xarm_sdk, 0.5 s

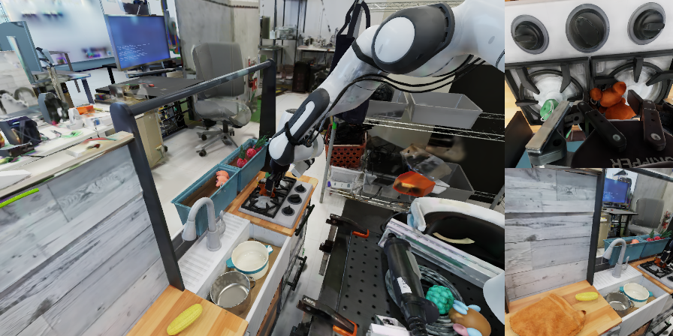R 628 -320 51, 19 0 -98, 2 100 1, 64. Camera 306 434 644, 41 -75 -52, -88 -48 0
arm.set_servo_cartesian([628.1, -319.8, 51.1, 179.6, 10.9, 178.7])
arm.set_gripper_position(604)

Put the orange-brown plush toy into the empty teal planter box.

arm.set_servo_cartesian([632.3, -321.5, 48.5, 179.7, 12.4, 178.3])
arm.set_gripper_position(605)
